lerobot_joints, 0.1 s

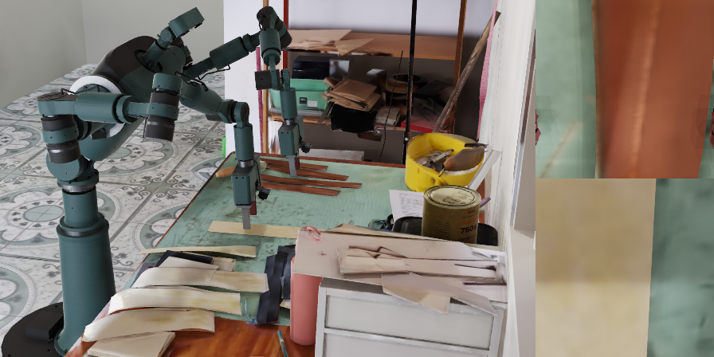R joints 46 73 151 97 89 -62 -106, 410 -211 48, 6 0 -100, 9 -100 0, 76. L joints -68 83 32 -94 -113 61 -75, 443 164 39, 11 0 -99, 2 -100 0, 44. Camera 905 -1932 891, -23 89 -38, 97 25 0
{"right_j1.pos": 46.5, "right_j2.pos": 72.9, "right_j3.pos": 151.0, "right_j4.pos": 96.9, "right_j5.pos": 89.3, "right_j6.pos": -61.9, "right_j7.pos": -105.5, "right_grip.pos": 88, "left_j1.pos": -68.3, "left_j2.pos": 82.6, "left_j3.pos": 32.3, "left_j4.pos": -93.6, "left_j5.pos": -112.9, "left_j6.pos": 61.4, "left_j7.pos": -74.8, "left_grip.pos": 52}

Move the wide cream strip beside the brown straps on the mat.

{"right_j1.pos": 43.9, "right_j2.pos": 78.3, "right_j3.pos": 153.0, "right_j4.pos": 84.8, "right_j5.pos": 95.7, "right_j6.pos": -64.2, "right_j7.pos": -113.2, "right_grip.pos": 88, "left_j1.pos": -66.0, "left_j2.pos": 80.2, "left_j3.pos": 31.5, "left_j4.pos": -86.3, "left_j5.pos": -117.9, "left_j6.pos": 67.1, "left_j7.pos": -64.9, "left_grip.pos": 51}
